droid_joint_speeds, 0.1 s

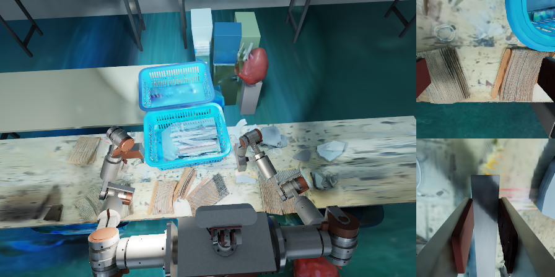R joints 143 -92 -117 -63 21 112 114, 503 -159 55, 0 0 -100, -100 -5 0, 18. L joints -130 -75 113 -114 -41 139 -43, 473 428 261, 2 0 -100, 0 -100 0, 84. Camera -82 42 1402, 51 -1 -86, -6 -100 -2

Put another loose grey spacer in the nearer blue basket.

[0.24, -0.03, 0.13, -0.61, 0.13, 0.65, 0.03, 0.84, 0.00, 0.00, 0.00, 0.00, 0.00, 0.00, 0.00, 0.00]
